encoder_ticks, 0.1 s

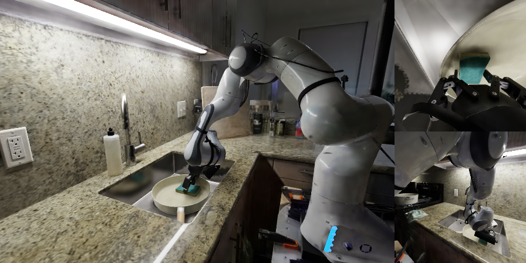R joints -37 48 15 -121 9 186 -37, 565 -222 -138, 32 -1 -95, 0 100 -1, 80. Camera 122 563 384, 43 -87 -23, -90 -44 -1
1627,2599,2218,668,2154,4170,1623,80

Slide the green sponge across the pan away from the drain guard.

1623,2489,2229,606,2166,4110,1636,90
